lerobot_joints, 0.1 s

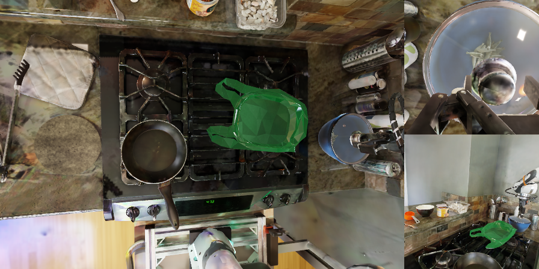R joints -35 23 -18 -97 9 119 -82, 421 -506 147, 0 1 -100, -43 90 0, 66. Camera 452 209 770, -1 -21 -98, 0 -98 21
{"j1.pos": -34.8, "j2.pos": 23.5, "j3.pos": -17.9, "j4.pos": -97.3, "j5.pos": 8.8, "j6.pos": 119.4, "j7.pos": -81.9, "grip.pos": 75}

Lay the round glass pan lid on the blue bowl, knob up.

{"j1.pos": -34.7, "j2.pos": 23.1, "j3.pos": -18.0, "j4.pos": -97.0, "j5.pos": 8.6, "j6.pos": 119.0, "j7.pos": -81.8, "grip.pos": 75}
